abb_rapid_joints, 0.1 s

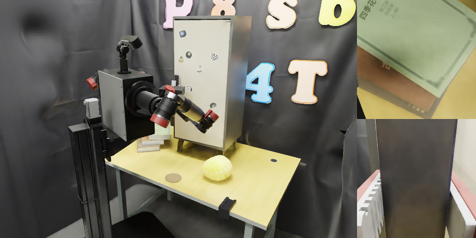R joints -36 102 15 -101 -24 62 63, 430 152 515, 77 64 6, 64 -77 0, 29. L joints -116 -85 105 -134 -10 139 -23, 400 407 303, 33 1 -95, 2 -100 0, 70. Camera -550 -1216 902, 55 76 -34, 81 -59 0
T_ROB_R: MoveAbsJ [-35.9,102.4,15.5,-100.9,-23.5,62.2,62.5], vmax, fine, tool0;
T_ROB_R: g_MoveTo 29.3;
T_ROB_L: MoveAbsJ [-116.1,-84.9,105.3,-133.5,-9.9,138.6,-23.4], vmax, fine, tool0;
T_ROB_L: g_MoveTo 70.0;

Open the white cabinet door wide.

T_ROB_R: MoveAbsJ [-35.9,100.5,15.0,-104.3,-22.2,62.6,62.1], vmax, fine, tool0;
T_ROB_R: g_MoveTo 18.4;
